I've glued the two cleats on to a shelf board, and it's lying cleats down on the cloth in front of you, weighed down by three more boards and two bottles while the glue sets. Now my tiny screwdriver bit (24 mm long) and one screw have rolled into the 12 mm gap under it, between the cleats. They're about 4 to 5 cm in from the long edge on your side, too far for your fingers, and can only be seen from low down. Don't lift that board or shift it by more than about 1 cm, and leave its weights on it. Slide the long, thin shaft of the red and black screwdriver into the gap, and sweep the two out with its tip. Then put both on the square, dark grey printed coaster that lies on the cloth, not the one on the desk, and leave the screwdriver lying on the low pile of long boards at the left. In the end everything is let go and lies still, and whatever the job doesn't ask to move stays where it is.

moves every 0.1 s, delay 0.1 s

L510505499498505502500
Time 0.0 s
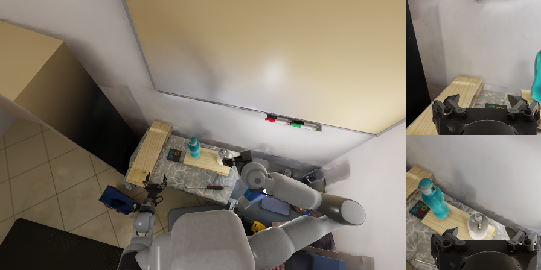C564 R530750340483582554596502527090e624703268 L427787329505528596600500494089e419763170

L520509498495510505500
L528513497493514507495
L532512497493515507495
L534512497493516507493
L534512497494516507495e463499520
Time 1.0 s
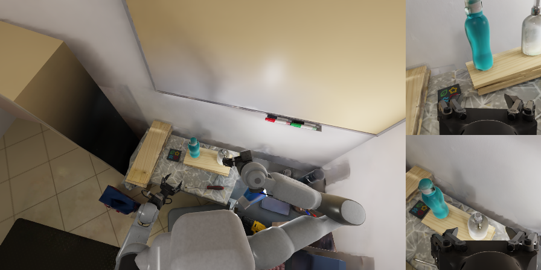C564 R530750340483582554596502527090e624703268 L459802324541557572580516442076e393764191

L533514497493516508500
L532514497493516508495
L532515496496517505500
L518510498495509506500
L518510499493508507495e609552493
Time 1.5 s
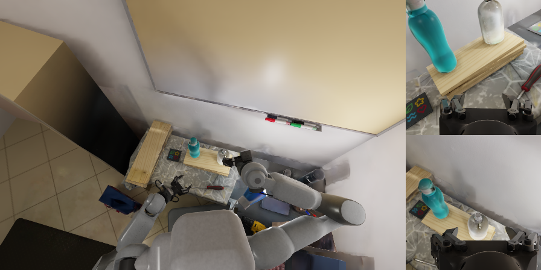C564 R530750340483582554596502527090e624703268 L472808322551565557562517424071e392768206

L526513497491512510500e617557502
L534518494487514510494e601548520
L534523493486516511500e563529539
L537517497489516509495e529515549
L536514498492516507500
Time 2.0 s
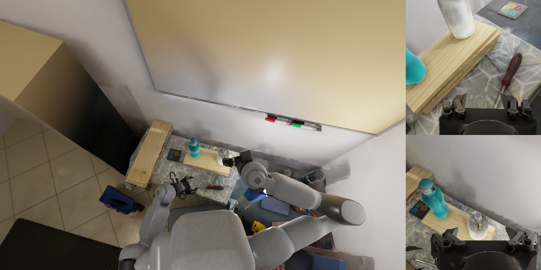C564 R530750340483582554596502527090e624703268 L486815319550580533538514409064e416781216

L533515497492516507494
L531514498493516507500
L520509499496509504500
L516508499496508504500
L517509497496509505500
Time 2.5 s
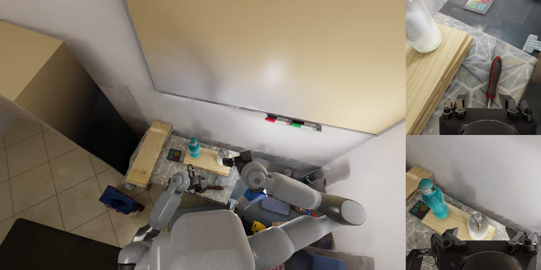C564 R530750340483582554596502527090e624703268 L498821316547587513516506402059e420781235

L518507500497509504500
L514507498497507503500
L510506500497505503494e499495521
L510504500498504502494e497495520
L506504500499504502500
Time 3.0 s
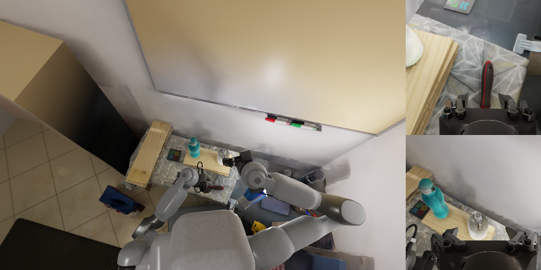C564 R530750340483582554596502527090e624703268 L506824316543590504504502400055e422780246

L506504499498504502500
L508503499498504502500
L507503500499503502500
L506503499498502501500
L504501500
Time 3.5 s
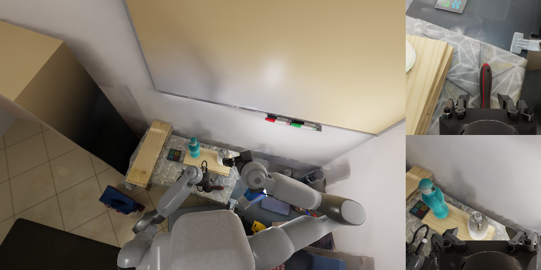C564 R530750340483582554596502527090e624703268 L509826315541591499498500400054e422778251

hold
hold
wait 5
L503507499500500500495
L505513498500500500495
L505516496
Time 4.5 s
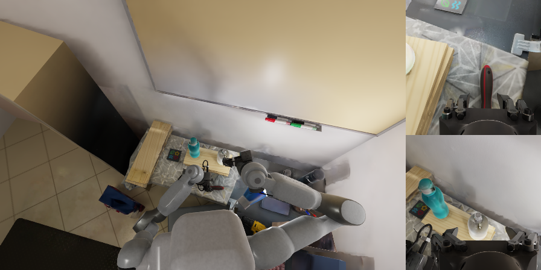C564 R530750340483582554596502527090e624703268 L510828315541591499499500400050e423778252

L504512497e495498503
L503509498500501500495e493497505
L499509500500500501495
L500509499
L501508499
